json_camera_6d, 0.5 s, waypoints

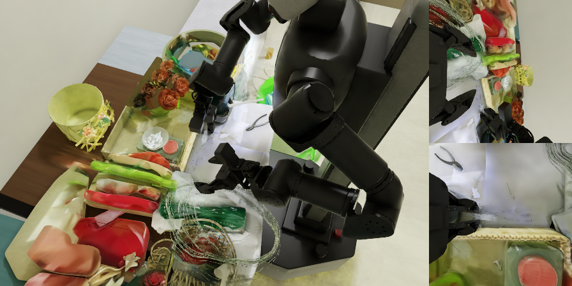R -37 -45 1509, 0 53 85, -96 -22 14, 18. L -49 100 1230, -71 0 71, 48 -73 48, 92. Camera 1264, 0 -54 -84
{"right": {"position": [-0.037, -0.045, 1.509], "rotation": [-0.266, 0.815, -0.515, -0.964, -0.224, 0.142], "gripper": 0.018}, "left": {"position": [-0.049, 0.100, 1.230], "rotation": [-0.517, -0.681, -0.518, 0.485, -0.732, 0.479], "gripper": 0.092}}

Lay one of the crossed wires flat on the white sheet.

{"right": {"position": [-0.037, -0.044, 1.509], "rotation": [-0.266, 0.815, -0.515, -0.964, -0.225, 0.143], "gripper": 0.000}, "left": {"position": [-0.049, 0.100, 1.230], "rotation": [-0.517, -0.681, -0.518, 0.485, -0.732, 0.479], "gripper": 0.092}}
